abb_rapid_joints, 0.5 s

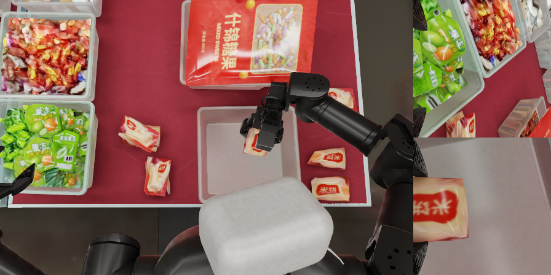R joints -55 -32 82 -77 21 -31 78, 337 -107 11, -30 7 -95, 26 97 -1, 78. L joints 22 23 68 -111 -5 29 -93, 262 567 234, 71 -36 -61, -47 -88 -3, 92. Camera 151 67 1124, 17 0 -99, 0 -100 0
T_ROB_R: MoveAbsJ [-55.5,-31.9,81.7,-77.0,20.6,-31.1,78.2], vmax, fine, tool0;
T_ROB_R: g_MoveTo 78.2;
T_ROB_L: MoveAbsJ [22.4,23.4,67.6,-110.6,-4.9,29.1,-93.4], vmax, fine, tool0;
T_ROB_L: g_MoveTo 92.4;

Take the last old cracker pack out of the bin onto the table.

T_ROB_R: MoveAbsJ [-55.5,-31.9,81.7,-77.2,20.5,-31.0,78.4], vmax, fine, tool0;
T_ROB_R: g_MoveTo 65.2;
